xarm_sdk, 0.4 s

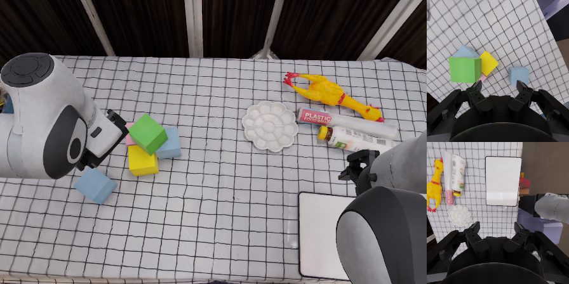R 335 -245 314, 1 1 -100, -100 0 -1, 85. L 452 262 172, 1 -1 -100, -85 53 -1, 85. Camera 225 0 831, 38 1 -93, 7 -100 2
right.set_servo_cartesian([335.1, -245.0, 314.3, -179.5, 0.8, -90.0])
right.set_gripper_position(849)
left.set_servo_cartesian([452.2, 262.1, 172.0, -179.3, 0.0, -122.2])
left.set_gripper_position(850)

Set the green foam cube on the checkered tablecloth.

left.set_servo_cartesian([508.9, 204.9, 173.6, -179.9, -0.2, -124.9])
